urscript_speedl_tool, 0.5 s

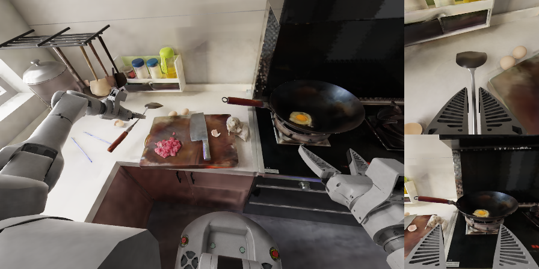R 320 422 264, 11 35 93, 99 4 -13, 119. L -388 597 657, 29 77 57, 89 0 -46, 24. Base. Head 9 50. Camera 663, -7 76 64, 100 9 0

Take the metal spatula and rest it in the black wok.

speedl(in_tool([0.000, 0.000, 0.000, 0.00, 0.00, 0.00]), a=5) # right
rq_move(2) # right
speedl(in_tool([0.030, -0.003, -0.051, 0.01, -0.01, 0.01]), a=5) # left
rq_move(255) # left
set_base([0.000, 0.000, 0.000])
set_head([0.00, 0.00])
